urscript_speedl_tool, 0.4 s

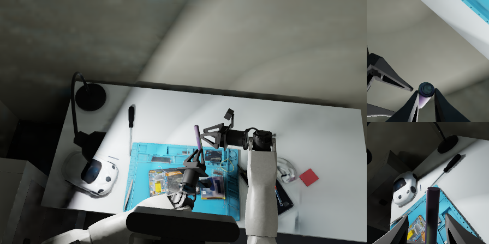R 97 1143 488, -94 23 24, 33 62 71, 41. L 79 1199 437, 30 11 95, -76 63 16, 18. Camera 1326, 1 91 42, 100 -2 0

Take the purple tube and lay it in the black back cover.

speedl(in_tool([0.000, -0.002, 0.008, 0.01, -0.01, 0.00]), a=5) # right
rq_move(137) # right
speedl(in_tool([0.002, 0.002, -0.002, 0.00, 0.00, 0.00]), a=5) # left
rq_move(245) # left
